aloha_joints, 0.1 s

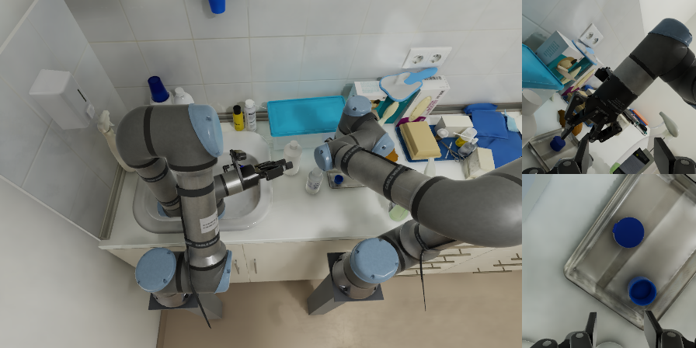R joints -68 -84 -131 -55 90 74, 398 -292 96, -1 0 -100, -79 -61 1, 45. L joints -91 -122 -148 87 21 -42, 319 -85 231, 34 -94 -2, -67 -26 70, 60. Camera -195 12 1015, 52 -1 -85, -4 -100 -1
[-1.593, -2.127, -2.583, 1.519, 0.368, -0.729, 0.69, -1.195, -1.465, -2.288, -0.964, 1.573, 1.284, 0.51]

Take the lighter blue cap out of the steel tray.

[-1.589, -2.148, -2.569, 1.564, 0.362, -0.779, 0.69, -1.208, -1.453, -2.318, -0.946, 1.572, 1.227, 0.52]
